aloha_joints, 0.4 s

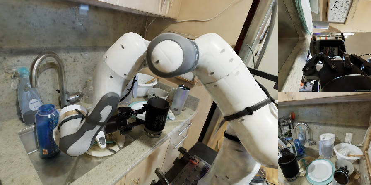R joints 26 49 10 -98 -44 53 -107, 392 52 291, -37 -92 12, 4 11 99, 62. Camera 30 502 687, 59 -69 -42, -71 -69 13
[0.450, 0.863, 0.171, -1.719, -0.776, 0.922, -1.870, 0.70]

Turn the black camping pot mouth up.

[0.451, 0.886, 0.166, -1.711, -0.771, 0.943, -1.858, 0.24]
